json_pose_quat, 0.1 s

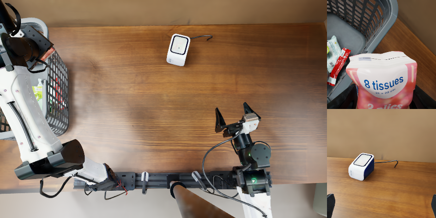R 244 -212 192, 98 18 -4, 18 -98 -3, 104. L 388 401 370, 59 23 -77, 64 -72 27, 51. Camera 26 33 893, 30 0 -95, -1 -100 0
{"right": {"position": [0.244, -0.212, 0.192], "rotation": [0.074, -0.718, -0.056, -0.690], "gripper": 0.104}, "left": {"position": [0.388, 0.401, 0.370], "rotation": [0.012, 0.864, 0.374, 0.338], "gripper": 0.051}}

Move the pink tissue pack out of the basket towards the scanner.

{"right": {"rotation": [0.074, -0.717, -0.056, -0.690]}, "left": {"position": [0.411, 0.368, 0.335], "rotation": [0.020, 0.900, 0.330, 0.285], "gripper": 0.046}}
